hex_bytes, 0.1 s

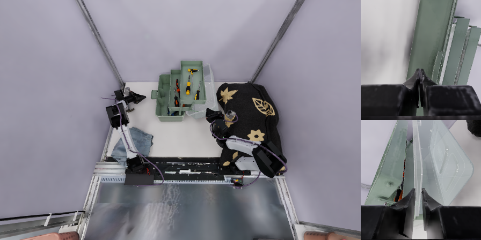R 178 784 518, 4 5 100, 57 82 -6, 13. L -313 918 744, 71 27 65, 18 -96 19, 0. Camera 982, -1 87 49, 100 2 0

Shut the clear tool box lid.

7F97398067E97E96F0FFF800800800800800800FFF
